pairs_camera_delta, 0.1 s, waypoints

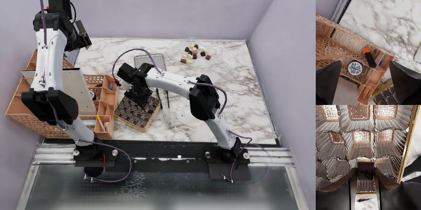R -79 -11 881, -23 36 91, 47 -77 42, 27. L -354 -238 750, -33 -12 94, 87 -44 25, 86. Camera 839, 0 -48 -88

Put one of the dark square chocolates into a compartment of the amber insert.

R: position x=+0 y=+4 z=+3 rotation rx=-0.5 ry=+0.0 rz=-0.5 grip=+13 | L: position x=+0 y=+0 z=-1 rotation rx=+0.2 ry=+0.5 rz=+0.2 grip=+1
